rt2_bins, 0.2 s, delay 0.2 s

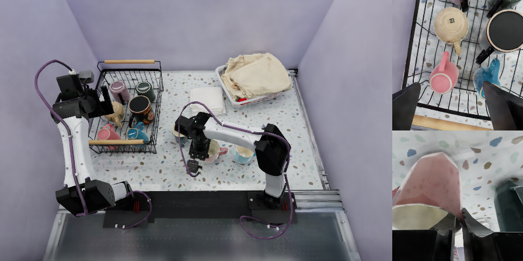R 215 -14 95, 0 -1 -100, 23 97 -1, 10. L 296 388 269, 67 15 -72, 22 -98 0, 85. Camera -183 2 957, 49 1 -87, -1 -100 -1

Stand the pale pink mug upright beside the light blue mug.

0 127 127 126 126 129 128 255 128 128 128 128 128 128 0
